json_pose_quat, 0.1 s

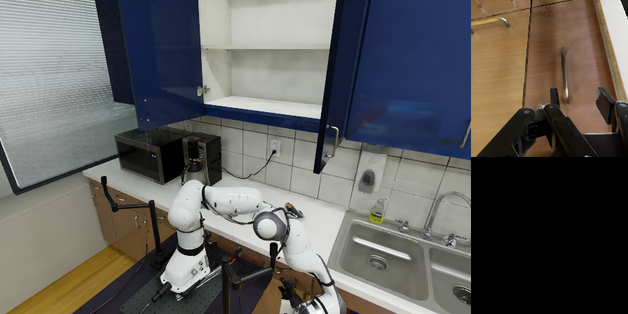R 238 -346 86, 63 77 -14, 20 1 98, 45. Camera -631 -622 1138, 78 49 -39, 53 -85 0
{"arm": {"position": [0.238, -0.346, 0.086], "rotation": [0.172, 0.307, 0.689, 0.633], "gripper": 0.045}}

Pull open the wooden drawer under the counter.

{"arm": {"position": [0.267, -0.332, 0.071], "rotation": [0.169, 0.310, 0.684, 0.638], "gripper": 0.044}}
